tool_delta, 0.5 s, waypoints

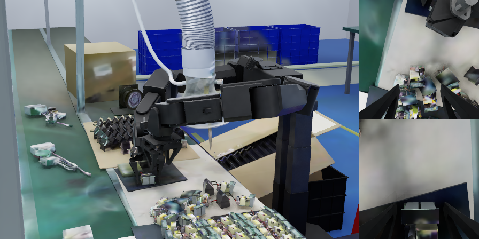R -104 706 1639, 8 93 -35, -98 1 -19, 67. L -59 599 1507, -8 99 12, 79 -1 61, 58. Camera 728, 0 29 96, 100 0 0

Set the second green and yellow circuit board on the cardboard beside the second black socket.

R500500500500500500462 L500500500500500500502
